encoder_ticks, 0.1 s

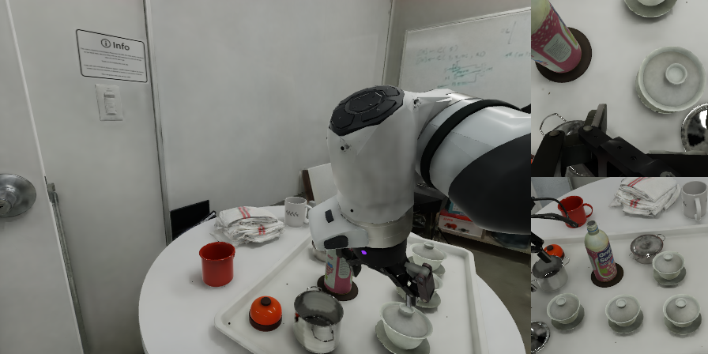R joints 37 36 -9 -113 -26 130 -33, 508 186 139, -2 -48 -88, -99 13 -5, 85. Camera 425 611 435, 61 -75 -26, -77 -64 2
2468,2452,1947,766,1756,3523,1678,85

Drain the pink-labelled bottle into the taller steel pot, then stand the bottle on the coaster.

2487,2545,1922,911,1719,3387,1649,85
